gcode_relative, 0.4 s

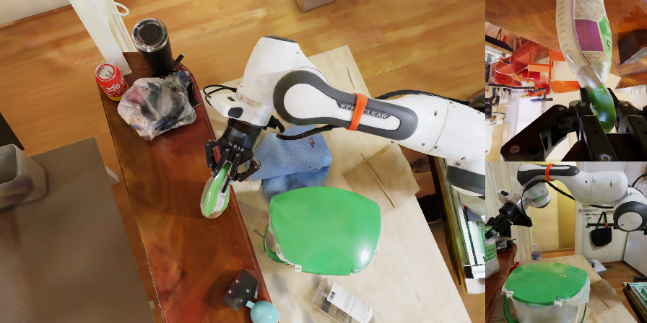R 827 -15 338, 42 71 -56, -86 50 -1, 19. Camera 800 178 1283, -3 -25 -97, -100 8 1

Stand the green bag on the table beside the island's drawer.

G91 G1 X-38.4 Y-44.5 Z34.7 A0.2 B-0.2 C-4.7 S0.3
